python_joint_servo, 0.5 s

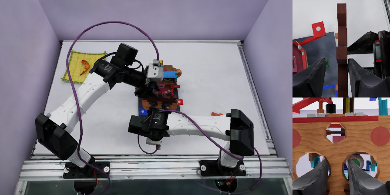R joints 75 100 80 -66 46 -98, 225 -18 178, 70 -13 -70, 16 99 -3, 23. L joints -35 88 89 -50 52 45, 238 -2 277, -12 -88 -46, -99 15 -4, 30. Camera -164 54 954, 49 -2 -87, -2 -100 1
right.servo_j([1.316, 1.746, 1.393, -1.144, 0.800, -1.708])
right.gripper.move(0.023)
left.servo_j([-0.610, 1.533, 1.557, -0.866, 0.907, 0.787])
left.gripper.move(0.030)

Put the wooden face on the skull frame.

right.servo_j([1.316, 1.746, 1.393, -1.144, 0.798, -1.708])
right.gripper.move(0.000)
left.servo_j([-0.652, 1.541, 1.505, -0.809, 0.881, 0.739])
left.gripper.move(0.029)
